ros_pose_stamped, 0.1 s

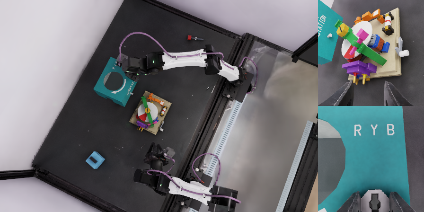R 518 -69 169, 59 1 -81, 2 -100 0, 25. L 238 203 131, 41 -80 -43, -78 -7 -62, 27. Camera 192 275 1369, 9 -20 -98, -90 -43 0
right_pose: {position: {x: 0.5184, y: -0.0687, z: 0.1685}, orientation: {x: -0.951, y: -0.008, z: -0.310, w: 0.001}}
right_gripper: {position: 0.0251}
left_pose: {position: {x: 0.2378, y: 0.2032, z: 0.1312}, orientation: {x: 0.507, y: -0.678, z: 0.525, w: 0.087}}
left_gripper: {position: 0.0270}

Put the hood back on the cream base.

right_pose: {position: {x: 0.5167, y: -0.0715, z: 0.1704}, orientation: {x: -0.950, y: -0.006, z: -0.311, w: 0.000}}
right_gripper: {position: 0.0000}
left_pose: {position: {x: 0.2378, y: 0.2032, z: 0.1313}, orientation: {x: 0.506, y: -0.678, z: 0.526, w: 0.086}}
left_gripper: {position: 0.0263}
